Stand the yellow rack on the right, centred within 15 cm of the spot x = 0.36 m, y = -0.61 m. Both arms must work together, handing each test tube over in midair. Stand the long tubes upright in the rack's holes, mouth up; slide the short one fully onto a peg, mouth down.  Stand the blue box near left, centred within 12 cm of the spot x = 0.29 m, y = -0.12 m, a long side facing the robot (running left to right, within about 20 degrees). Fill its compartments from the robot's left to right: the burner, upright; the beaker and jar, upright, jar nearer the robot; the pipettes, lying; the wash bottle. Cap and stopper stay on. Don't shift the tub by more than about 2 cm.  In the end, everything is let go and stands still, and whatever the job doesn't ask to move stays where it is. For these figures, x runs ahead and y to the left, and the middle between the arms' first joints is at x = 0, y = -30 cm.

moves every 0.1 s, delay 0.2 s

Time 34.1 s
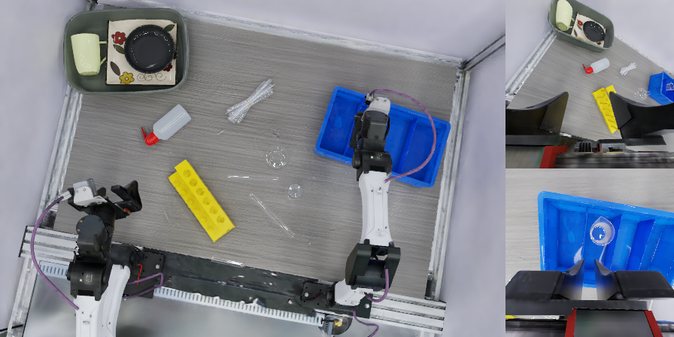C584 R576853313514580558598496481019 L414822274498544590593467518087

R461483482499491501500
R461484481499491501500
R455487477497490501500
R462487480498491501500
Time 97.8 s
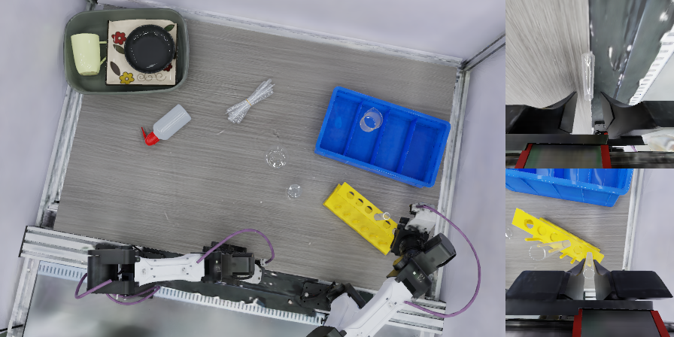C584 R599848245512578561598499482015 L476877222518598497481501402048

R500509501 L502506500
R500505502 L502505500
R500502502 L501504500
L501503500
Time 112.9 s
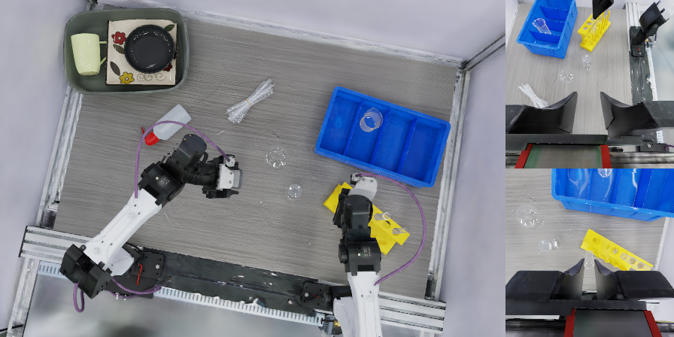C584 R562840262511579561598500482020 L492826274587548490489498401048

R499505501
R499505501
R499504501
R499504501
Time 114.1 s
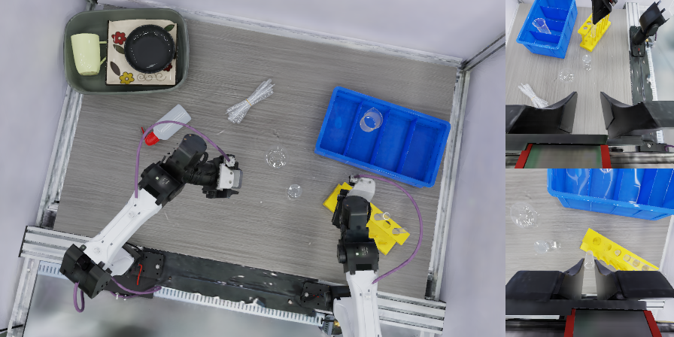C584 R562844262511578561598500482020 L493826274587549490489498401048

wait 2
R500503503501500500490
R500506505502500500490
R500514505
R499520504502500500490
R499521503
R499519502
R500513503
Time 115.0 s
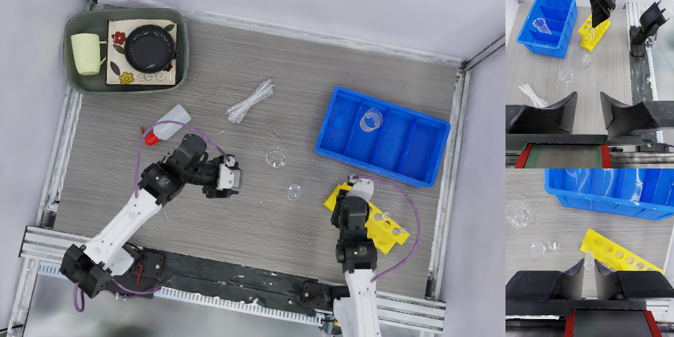C584 R562849262511578562598500482020 L492826274587549490489498401048

R500510503
R500508503
R500508502501501499490
R500508501
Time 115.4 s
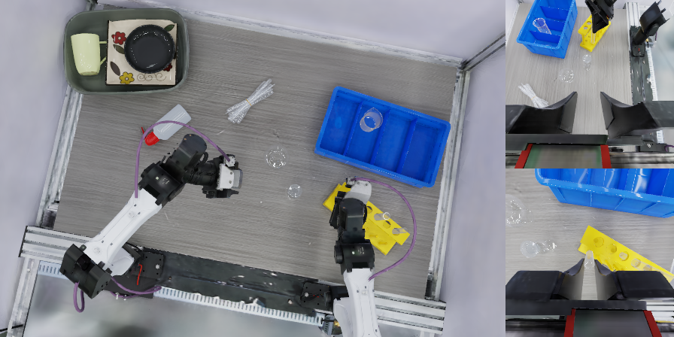C584 R562855262511578562598500482020 L492826274587549490489498401048

R500508501
R499509500
R499507500
R498504500
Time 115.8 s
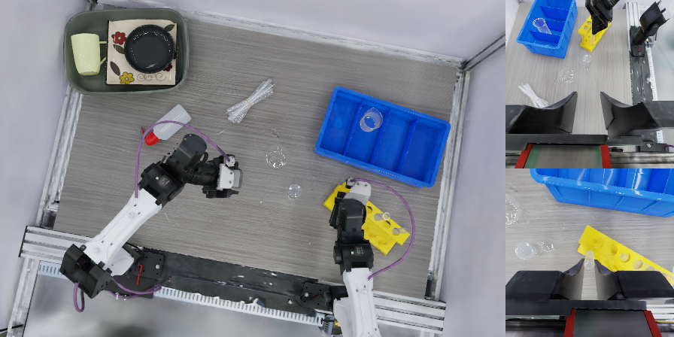C584 R562857262512577563598500481020 L492826274587549490489498401048

R498502501
R498502501
R498502500
R498502500
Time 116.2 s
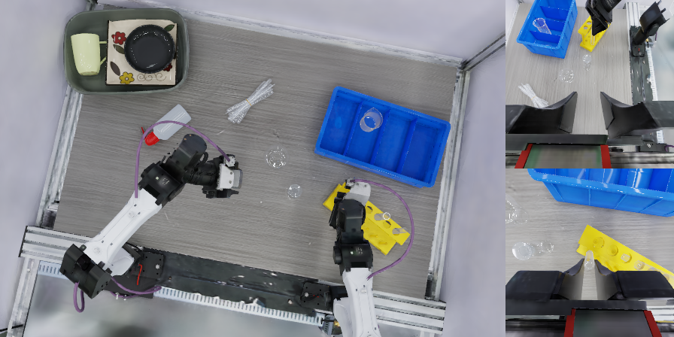C584 R562858262512577563598500481020 L492826274587549490489498401048

R499502500
R499502500
R500502500
hold
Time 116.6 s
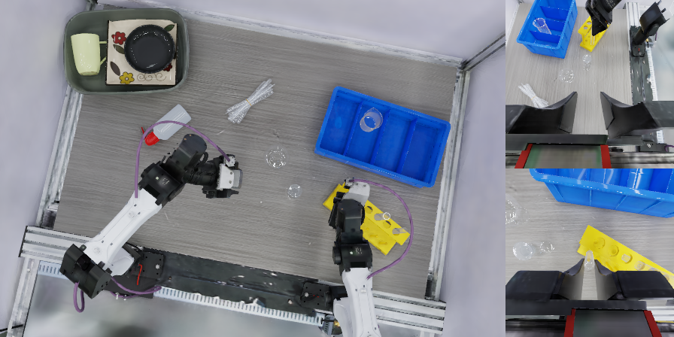C584 R562858262512577563598499482020 L492826274587549490489498401048

hold
hold
hold
R500500499500500500514 L487497507500498501500
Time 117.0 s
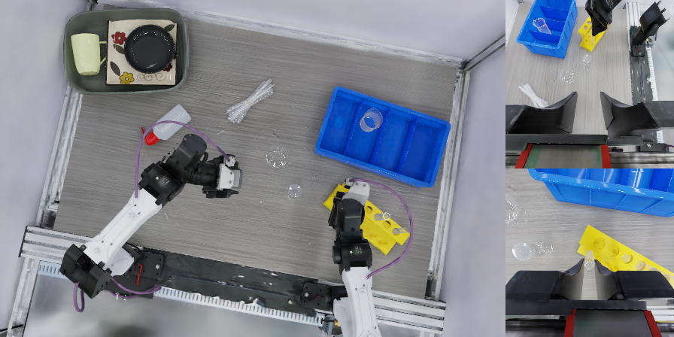C584 R562858262512577563598499481020 L492826274587549490489498401048

R500500499500500500514 L474495514499495501500
R500500499500500500513 L463492520499494501500
R500495498499500500500 L458490521498493501500
R500491496498500500500 L459487517499495500500
R500487494497500500500 L461485514499496498500
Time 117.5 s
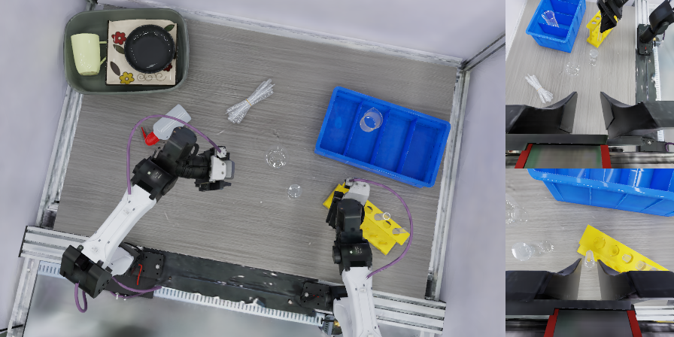C584 R562858262512577563598499481032 L486825281586550497497499400048

R500486495 L473489505
R500477499 L474489505497499498500
R499472500500499500500 L473488506497498498500
R499467501501498500500 L468486512497496498500
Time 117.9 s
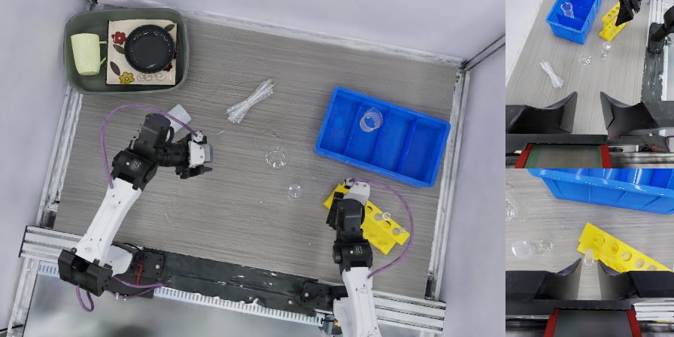C584 R562857261513578561598499481032 L474822289586551505506500400048

R499474500 L474492509497497498500
R503475507501498500500 L475495507496498498500
R506473515501498500500 L475495507496498497500
R509467524502498501500 L469491514496496497500
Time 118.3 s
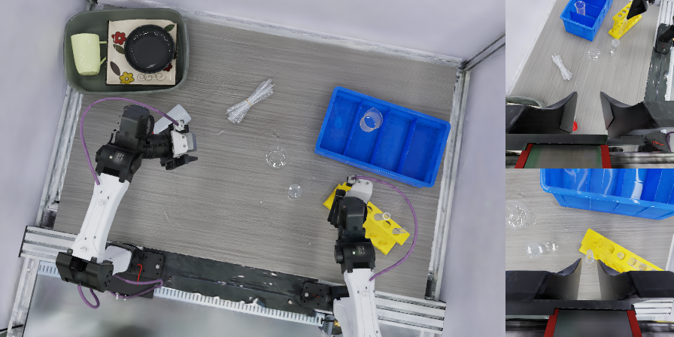C584 R562850263512577562598499481032 L465818296585551512514501401048

R507474520502498501500 L476492509496497497500
R512488520500498501500 L477491508496497497500
R516499522497499501500 L477492507496497497500
R523503532496500501500 L470489513496495496500
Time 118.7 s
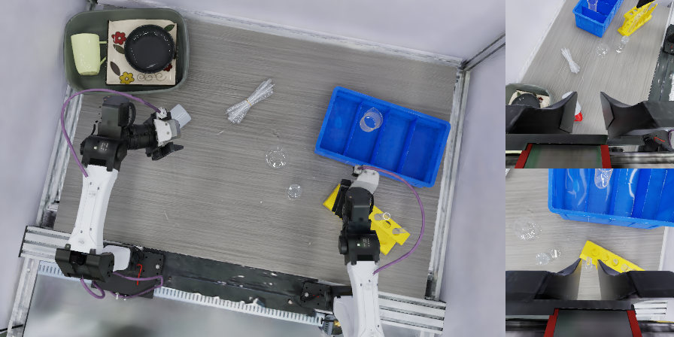C584 R564844269514576564598500479032 L456816303584551519521501402048

R517498529 L476492509496497496500
R516495531502498500500 L477493508496497496500
R517493533503498500500 L478492508496497496500
R522493540502500501500 L472488514497495496500
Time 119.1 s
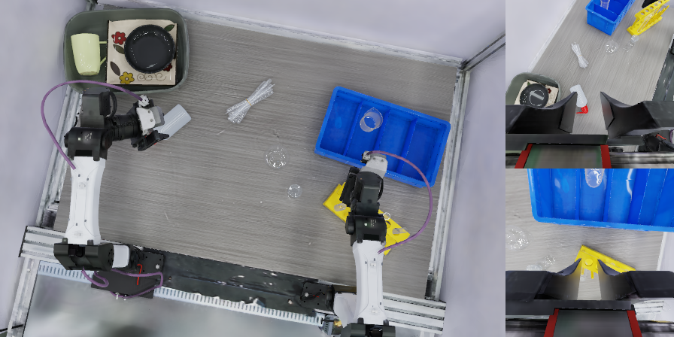C584 R570848275515581557597499476032 L446814310582551525528501404048

R519494534 L477490510497496496500
R518496533502499501500 L478492510497497495500
R518495533502499501500 L479492510497497495500
R522496539501499501500 L473489516498495495500
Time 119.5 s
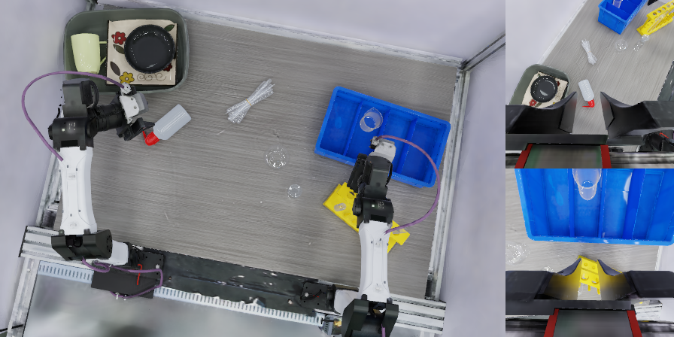C584 R576850284517582555596499473032 L437811317580552531535502406048

R519496533 L478491511497496495500
R519498532501499501495 L490495501497499495500
R520498534501499501495 L501498492496502495500
R523498539501500501500 L506498490496503495500
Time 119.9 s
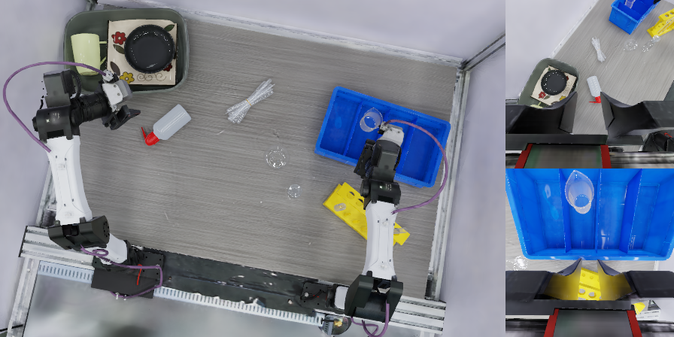C584 R582853293518583553595499470032 L428809324577551537542503409048

R519499530 L506497491497502495500
R515500523500499501488 L505497492497502495500
R513497519501498501488 L505498492497502495500
R513495521501498501492 L505498493498502495500
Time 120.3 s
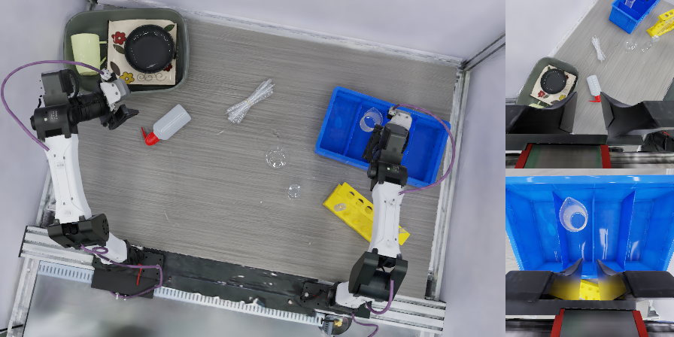C584 R587855303519583552595499467027 L428809323577551537542502409048

R513497517 L503499495498501497500
R511498514500498501500 L501500497
R508497510 L500501498
R507496508
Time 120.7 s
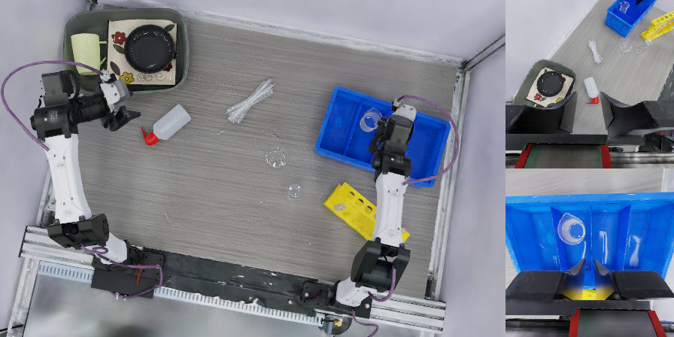C584 R591856309520583553594499466017 L429808322580549534540499408048

R507496508500498501500
R508496508
R508497508
R507496506
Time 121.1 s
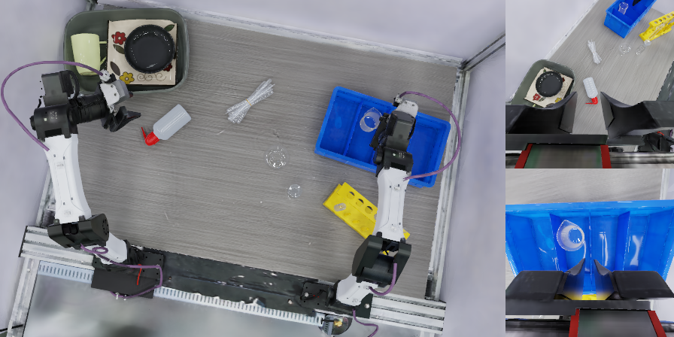C584 R592857311520583553594499466017 L429808322580549534540498408048

R505496502
R504495500
R503494500
R503494500
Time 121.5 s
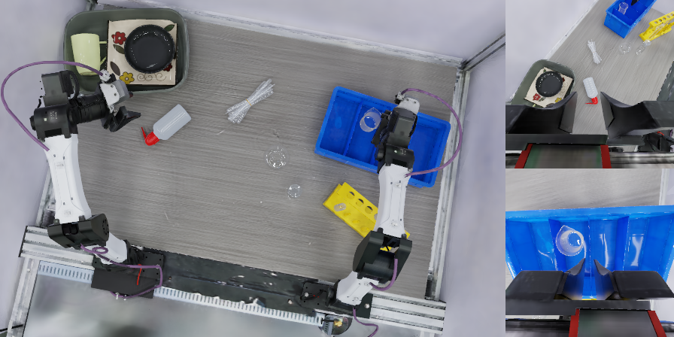C584 R593858313520583553594499465017 L429808322580549534540498408048

R503494500
R503495500
R501498499
R499501498
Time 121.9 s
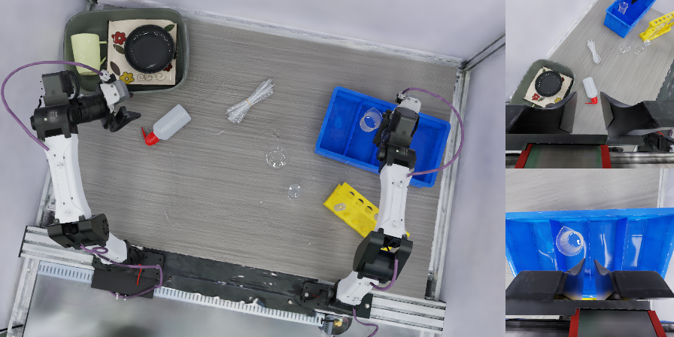C584 R594857313520582553594499466017 L429808321580549534540498408048

R498501499
hold
hold
hold
